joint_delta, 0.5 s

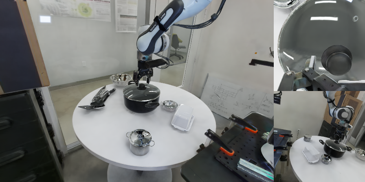R joints -1 41 8 -98 -8 139 6, 669 70 162, 0 0 -100, -10 100 0, 82. Camera 45 542 509, 74 -51 -45, -55 -83 2

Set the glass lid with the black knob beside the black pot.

R508508493503497506504500
